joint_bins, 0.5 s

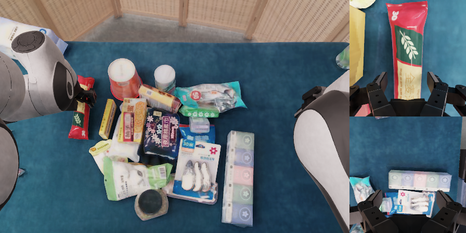R joints 0 -40 -1 -153 1 113 45, 333 -251 312, -1 2 -100, -100 1 1, 85. L joints -4 18 13 -139 -9 156 147, 478 336 54, -1 0 -100, -7 100 0, 62. Camera 158 5 844, 35 2 -93, 7 -100 0

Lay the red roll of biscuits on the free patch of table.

128 128 128 128 128 128 128 255 132 140 123 130 123 137 132 186
